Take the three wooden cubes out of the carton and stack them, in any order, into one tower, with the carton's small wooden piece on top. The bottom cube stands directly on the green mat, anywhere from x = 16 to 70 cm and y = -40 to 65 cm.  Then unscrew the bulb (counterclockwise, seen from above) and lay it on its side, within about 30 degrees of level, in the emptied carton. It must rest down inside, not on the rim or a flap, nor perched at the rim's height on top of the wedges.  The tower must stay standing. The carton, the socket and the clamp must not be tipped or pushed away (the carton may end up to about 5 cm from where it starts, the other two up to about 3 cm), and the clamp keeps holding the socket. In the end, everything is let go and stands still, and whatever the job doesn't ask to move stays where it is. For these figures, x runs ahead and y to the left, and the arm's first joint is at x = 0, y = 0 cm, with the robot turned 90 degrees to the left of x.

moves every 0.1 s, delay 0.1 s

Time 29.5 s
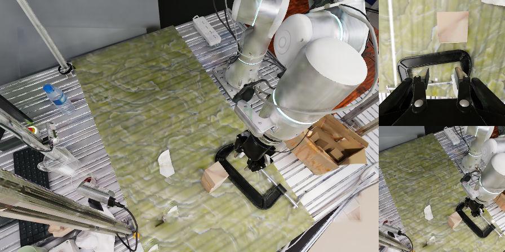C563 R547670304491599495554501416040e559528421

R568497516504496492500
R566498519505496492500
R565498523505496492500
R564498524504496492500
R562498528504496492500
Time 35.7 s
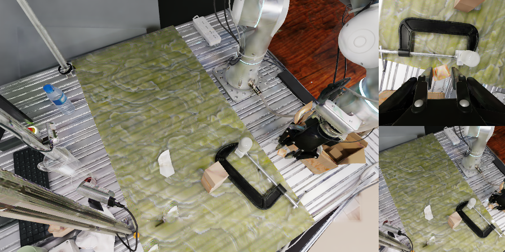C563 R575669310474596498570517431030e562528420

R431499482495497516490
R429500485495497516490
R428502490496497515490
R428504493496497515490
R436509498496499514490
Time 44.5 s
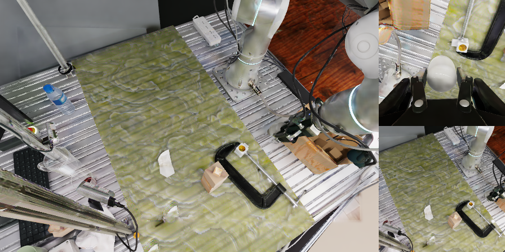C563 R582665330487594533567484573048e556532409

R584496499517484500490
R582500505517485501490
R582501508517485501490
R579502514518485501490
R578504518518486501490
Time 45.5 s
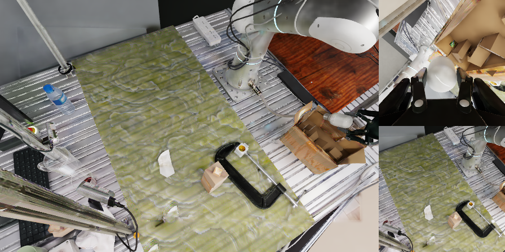C563 R640672342458563565534445576048e591569353

R501507496
hold
hold
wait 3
R500506501
R500512502500502500490
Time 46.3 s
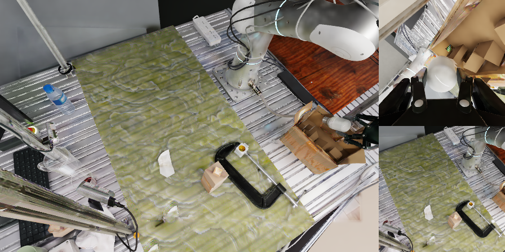C563 R641675341458563565535445576048e593573351

R498519503
R496524502
R497525502
R498525502
R498521501
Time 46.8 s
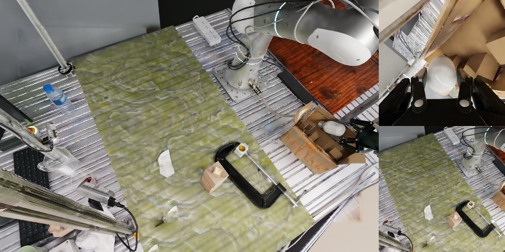C563 R641685341459564566536445575048e593575349

R499518501
R499512501
R500508501
R500504500500500501514
R500503500500500501511
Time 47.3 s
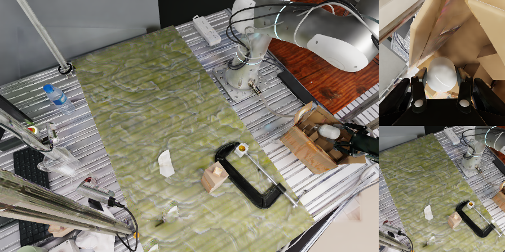C563 R641691341459563566536445575048e594578348

R500501500500500500511
R499500500500500500508
hold
hold
hold
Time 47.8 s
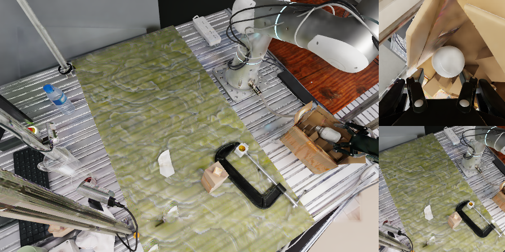C563 R641692341459563566536445575059e595578348

R502495498
R504490495
R508481491
R510473489
R513464486
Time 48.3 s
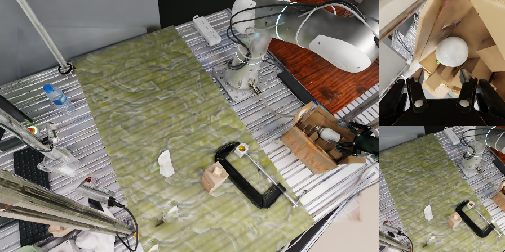C563 R641686339458562566537445575059e596578348

R514459484
R514460485
R513464487
R509474492499500498537
R507483496499500498537
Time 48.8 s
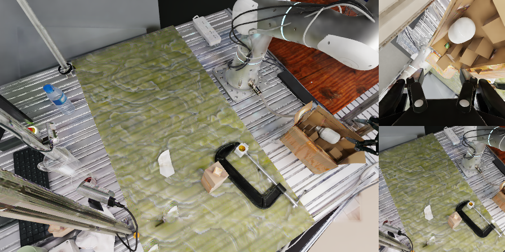C563 R645669334458562566536445575059e601578350

R503492499500500499537
R503496500500500500524
R502499501500500500510
R502500501
hold
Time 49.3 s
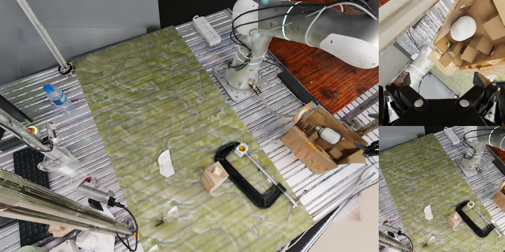C563 R646666333458563565536445576095e603578351

hold
hold
hold
hold
hold
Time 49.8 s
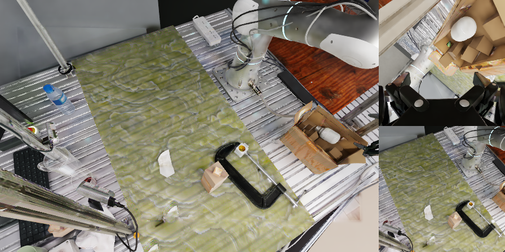C563 R646666333458563565536445576095e603578351

hold
hold
hold
hold
hold
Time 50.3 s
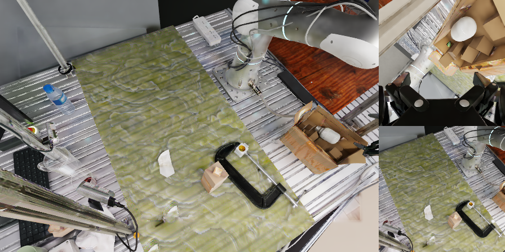C563 R646666333458563565536445576095e603578351

hold
hold
hold
hold
hold
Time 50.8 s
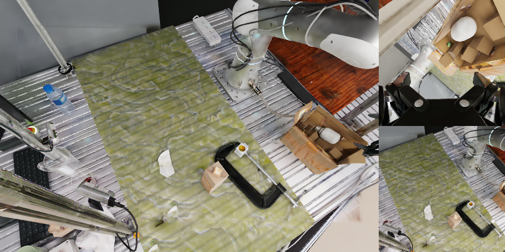C563 R646666333458563565536445576095e603578351

done
